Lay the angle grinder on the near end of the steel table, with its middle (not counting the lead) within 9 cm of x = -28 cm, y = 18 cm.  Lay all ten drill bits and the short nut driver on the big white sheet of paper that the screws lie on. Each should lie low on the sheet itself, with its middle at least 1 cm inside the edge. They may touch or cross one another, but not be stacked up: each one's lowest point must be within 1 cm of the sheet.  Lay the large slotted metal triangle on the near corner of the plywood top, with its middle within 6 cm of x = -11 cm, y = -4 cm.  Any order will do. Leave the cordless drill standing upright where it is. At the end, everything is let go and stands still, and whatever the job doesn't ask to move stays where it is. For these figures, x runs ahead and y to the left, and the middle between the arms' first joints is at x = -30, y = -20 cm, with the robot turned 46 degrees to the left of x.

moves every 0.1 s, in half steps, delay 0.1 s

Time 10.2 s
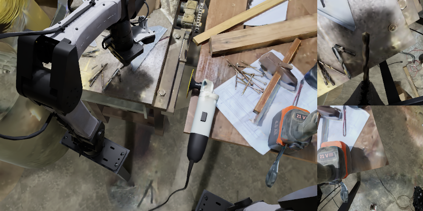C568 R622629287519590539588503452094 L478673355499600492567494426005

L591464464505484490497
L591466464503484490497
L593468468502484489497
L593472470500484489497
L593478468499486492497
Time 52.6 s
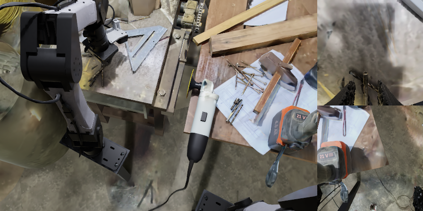C568 R622629287519590539588503452094 L455696370499600497574499433026

L500520506
L500518506
L500514504
L500514504
L499516503
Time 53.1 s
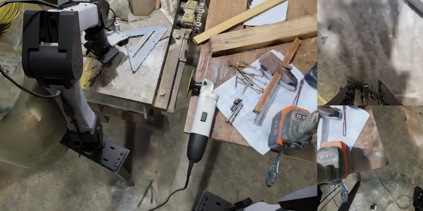C568 R622629287519590539588503452094 L455699371499600498574499433026

L500514500
L500508500
hold
hold
hold
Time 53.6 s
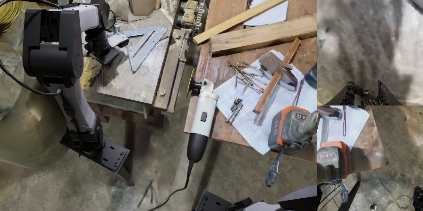C568 R622629287519590539588503452094 L455701371499600498574500433026

hold
L500502500500502500474
L500502500500502500474
L500502500500502500492
hold
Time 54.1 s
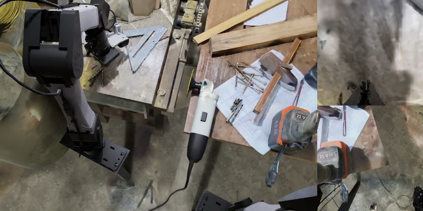C568 R622629287519590539588503452094 L455701371499600499573500432005

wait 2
L500470500
L501440497
L529406491
L558376488502498499496
L592368477
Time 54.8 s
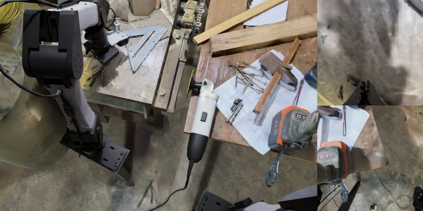C568 R622629287519590539588503452094 L456696371499600497573499432005

L614376462500492500496
L611394450496488500496
L601402450496484500496
L583414455496482500496
L576422458498482501496
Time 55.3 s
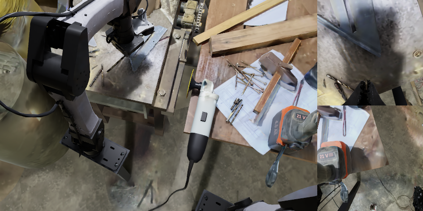C568 R622629287519590539588503452094 L478679368498600500571501429005

L575436460497484499496
L576448459497486499496
L579460461498486501496
L582474464496486501496
L583482465496486501496
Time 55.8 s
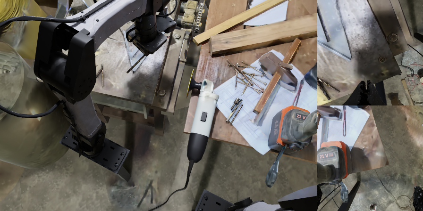C568 R622629287519590539588503452094 L494671362499600501573501432005

L581484466496486501496
L580480469497486499496
L582480468497488499496
L582480468498488501496
L583482465498488501496
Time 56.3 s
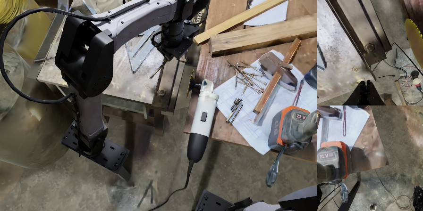C568 R622629287519590539588503452094 L511671358499600500575501433005

L583484465498488501496
L581486464498488501496
L579490465498488501496
L579494465496490501496
L576500464496490501496
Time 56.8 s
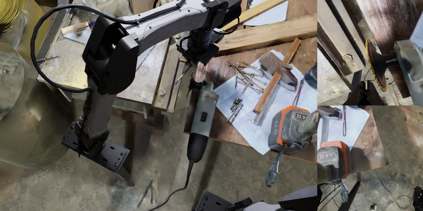C568 R622629287519590539588503452094 L529672353499600501576501435005

L576506464496490501496
L573512463496490501496
L573514463496490501496
L573516463496490501496
L573518463496490501496
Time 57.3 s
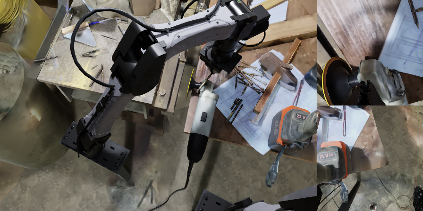C568 R622629287519590539588503452094 L545678349499600501577501437005

L573518461496492501496
L571518462497492503496
L565522462497492503496
L556524463497492503496
L533520464496492506496
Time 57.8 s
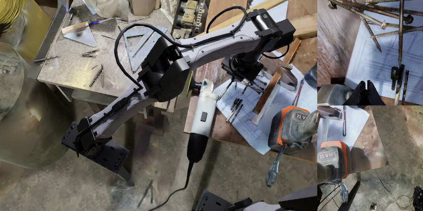C568 R622629287519590539588503452094 L562684346501600501578500438006

L516520468496494506496
L502518473496494506496
L500518478495494504496
L503522480495496504496
L505524481
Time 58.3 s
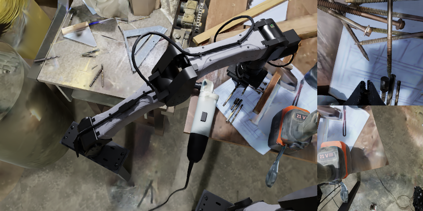C568 R622629287519590539588503452094 L565689344498600500580501439006

L508522482
L508522482
L513514484
L514510486
L511506485
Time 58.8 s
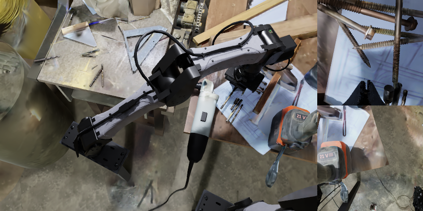C568 R622629287519590539588503452094 L564695343496600499580503440006

L513498484
L514488486500498494496
L514484486500498494496
L511484485
L511484485
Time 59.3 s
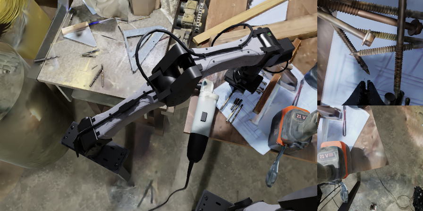C568 R622629287519590539588503452094 L565697343496600499580503440006

L509484486
L508484488
L506484493
L504486499
L503486501
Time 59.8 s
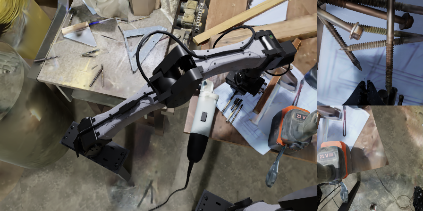C568 R622629287519590539588503452094 L566697341497600499580502440005

L501486504
L501486504
L501486504
L501488504
L501494502
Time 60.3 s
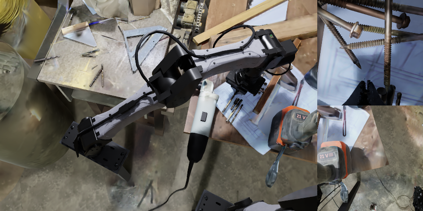C568 R622629287519590539588503452094 L566696341498600499580501440005

hold
hold
hold
L499500503500500500514
L499500503500500500507
hold
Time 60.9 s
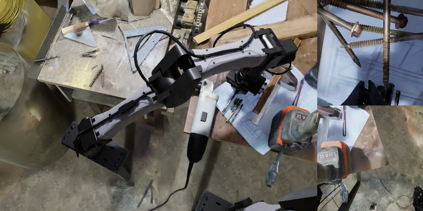C568 R622629287519590539588503452094 L566696341498600499580501440011

hold
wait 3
L494472500
L487444501
L450418504500498500500
L412402506
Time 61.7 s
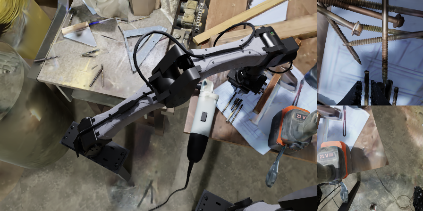C568 R622629287519590539588503452094 L566692341499600499580500440013

L381404510500496504500
L385414519
L401448517501498502500
L413474513498500507500
L420494510498502507504
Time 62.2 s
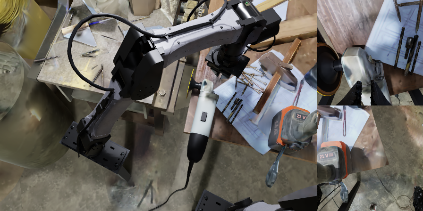C568 R622629287519590539588503452094 L545671343501600500583499444013

L420498510498502507500
L416504511
L420504514501500502500
L420508516
L420512516
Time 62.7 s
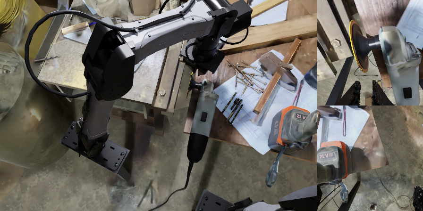C568 R622629287519590539588503452094 L528668344498600499584501446015

L423514517
L422516515502502499500
L422518515503502501505
L420520516501502502505
L422524515
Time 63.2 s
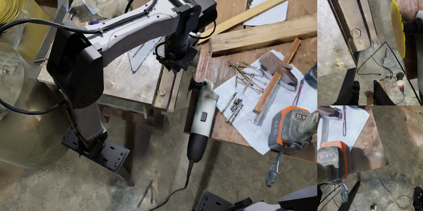C568 R622629287519590539588503452094 L510667346499600499585500448019

L422530515
L422536513501504502500
L423538513
L423542513
L426544514501506502500
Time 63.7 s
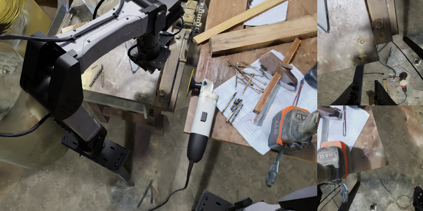C568 R622629287519590539588503452094 L493671348499600499587500450020

L429546515501506502505
L429546515501506502505
L426544514501506502500
L424544515501506502500
L424544515501508502500
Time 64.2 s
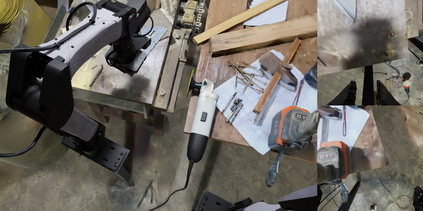C568 R622629287519590539588503452094 L477677349499600499588500453024

L423546513501508502500
L425546512501510502500
L425544510501510502500
L423544513501510502505
L427542511499510503505
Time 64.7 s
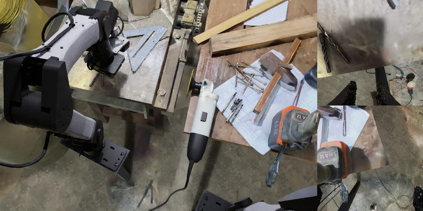C568 R622629287519590539588503452094 L461684351500600499589500455025

L450536509499510503500
L459534505499510503500
L462536502496508501500
L461538498494506502500
L463536499493506503500
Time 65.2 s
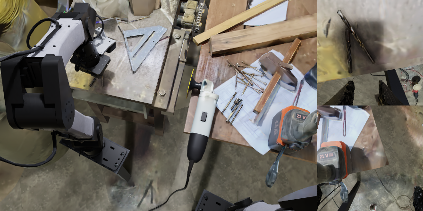C568 R622629287519590539588503452094 L450687353500600502589501454028

L473536498492506501500
L479534495490506502500
L480534493490506502500
L482534492490504502500
L479534491490504502500
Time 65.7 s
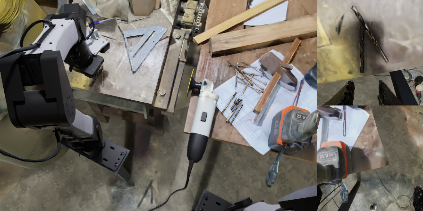C568 R622629287519590539588503452094 L446688354500600502588501453028

L479534491490502502500
L483532489490504502500
L489530489490504502500
L496530489490504502500
L496528489489502500500
